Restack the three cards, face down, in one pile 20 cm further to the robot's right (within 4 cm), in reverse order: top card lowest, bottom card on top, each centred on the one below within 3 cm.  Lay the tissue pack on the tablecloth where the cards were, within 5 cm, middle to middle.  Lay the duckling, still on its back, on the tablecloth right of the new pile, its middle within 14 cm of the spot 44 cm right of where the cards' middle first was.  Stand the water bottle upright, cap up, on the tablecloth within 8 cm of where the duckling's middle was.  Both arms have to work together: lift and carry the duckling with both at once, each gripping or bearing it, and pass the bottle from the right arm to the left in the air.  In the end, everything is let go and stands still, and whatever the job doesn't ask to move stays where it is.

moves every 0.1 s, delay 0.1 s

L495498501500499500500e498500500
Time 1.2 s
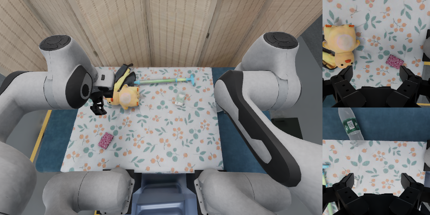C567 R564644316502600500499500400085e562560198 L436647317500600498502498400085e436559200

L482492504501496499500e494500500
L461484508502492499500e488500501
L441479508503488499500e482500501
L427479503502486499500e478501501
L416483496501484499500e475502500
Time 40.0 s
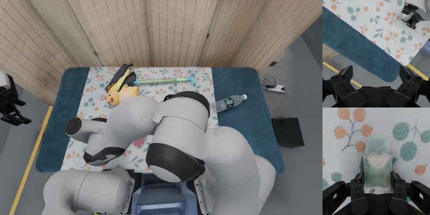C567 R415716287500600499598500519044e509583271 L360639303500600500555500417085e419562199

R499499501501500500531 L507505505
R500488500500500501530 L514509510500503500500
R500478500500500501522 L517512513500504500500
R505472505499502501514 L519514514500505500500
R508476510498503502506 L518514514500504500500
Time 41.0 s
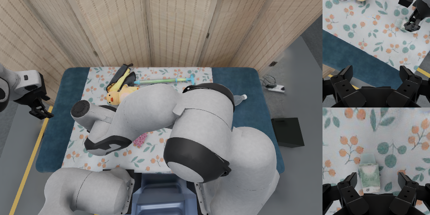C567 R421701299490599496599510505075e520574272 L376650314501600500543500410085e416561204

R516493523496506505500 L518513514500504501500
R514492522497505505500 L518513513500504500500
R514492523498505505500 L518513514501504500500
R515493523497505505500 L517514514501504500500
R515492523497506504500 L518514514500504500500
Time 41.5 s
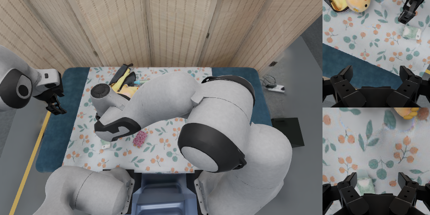C567 R429697312481598492598518493075e528571275 L386656321500600500535500407085e415559210

R515492523497506505500 L518514514500504500500
R514492523497505505500 L518513515500504500500
R514493523497505505500 L517514514500504500500
R515493524497505504500 L517514513500504500500
R514492523497506505500 L518514514501505500500
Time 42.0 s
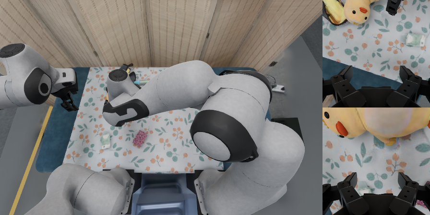C567 R437693327472596490595525480075e536570279 L396663329500600500527500404085e416556220

R513491523497506505500 L518514514501505499500
R514492524498505505500 L517514514500504499500
R514493524498505505500 L517514514500504500500
R513492523497505505500 L518513515500504501500
R514492524497506505500 L518513514500504500500
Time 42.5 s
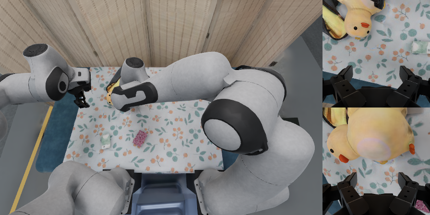C567 R444690338464593490590531470075e542570282 L405669335500600500520500402085e418554229

R513492524497506505500 L517513514500505500500
R513493524497505505500 L517513514501505500500
R513493524497505505500 L517514514501504500500
R513492525497505505500 L517514513500504499500
R513492525497505505500 L517514514500504499500
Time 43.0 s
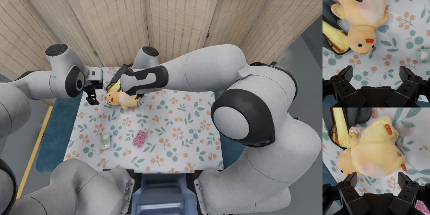C567 R452686352456589490583536458075e549571285 L414676342500600500512500401085e423553240

R512492524497506505500 L517513515500504500500
R512493525496508507500 L517513515500505500500
R512494523495510508500 L516513514500505500500
R507497514497506506500 L510508509
R506499512499502503500 L508507507500502500500
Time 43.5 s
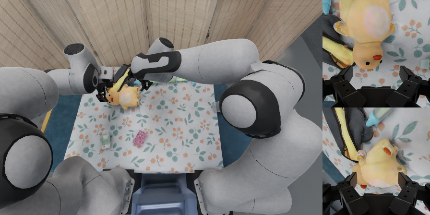C567 R459683364446584492573541445075e554573289 L422682348500600500505500400085e430553250

R504499511499501502500 L508506506
R507500516499502502500 L510508509500502500500
R507501511 L508507507
R502504504499501501500 L505505505501502500500
R499506501499502501500 L504504504
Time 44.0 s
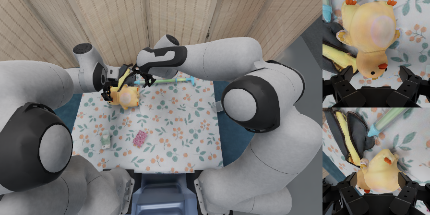C567 R462683368444583492571542443075e556575291 L426684351500600500501500400085e435554256

R500508503 L505505504500502500500
R501508504500502502500 L506506504
R501506503 L505504505
R501506503499501502500 L505504504501501500500
R500506501 L504504503
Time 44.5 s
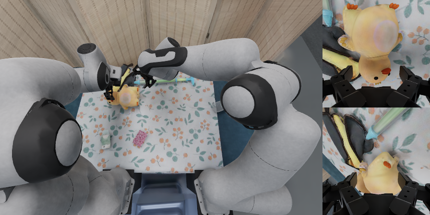C567 R462688370442581492568542440075e557577293 L429686353500600500499500400085e438555258

R499503502 L502503502
R499500501
hold
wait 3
R499510500 L499509500
R498520500 L500518500
